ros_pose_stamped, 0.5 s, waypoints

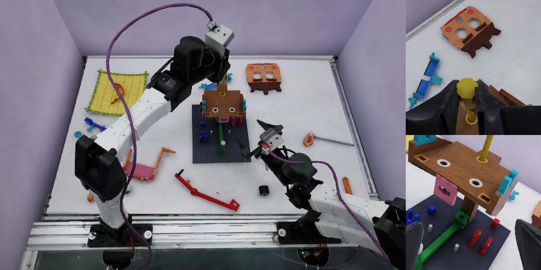R 270 -103 202, 81 58 13, 52 -80 29, 81. L 430 -32 328, 69 -68 -24, -70 -72 0, 16. Camera -164 54 954, 49 -2 -87, -2 -100 1
right_pose: {position: {x: 0.2696, y: -0.1033, z: 0.2021}, orientation: {x: -0.591, y: -0.292, z: -0.743, w: 0.120}}
right_gripper: {position: 0.0809}
left_pose: {position: {x: 0.4296, y: -0.0316, z: 0.3280}, orientation: {x: 0.730, y: -0.296, z: 0.569, w: 0.234}}
left_gripper: {position: 0.0156}

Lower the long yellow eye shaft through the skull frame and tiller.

right_pose: {position: {x: 0.2696, y: -0.1033, z: 0.2020}, orientation: {x: -0.591, y: -0.292, z: -0.742, w: 0.119}}
right_gripper: {position: 0.0816}
left_pose: {position: {x: 0.4312, y: -0.0333, z: 0.3034}, orientation: {x: 0.731, y: -0.296, z: 0.568, w: 0.234}}
left_gripper: {position: 0.0000}
